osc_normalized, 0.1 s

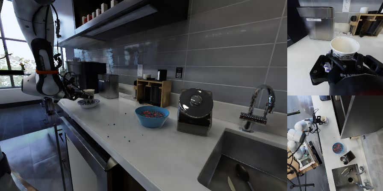R 531 281 222, 93 -17 -33, -17 -98 1, 79. Camera -8 -443 433, 86 45 -23, 47 -88 3

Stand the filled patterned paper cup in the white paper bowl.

[0.000, 0.000, -0.016, 0.000, 0.000, 0.000, -0.79]
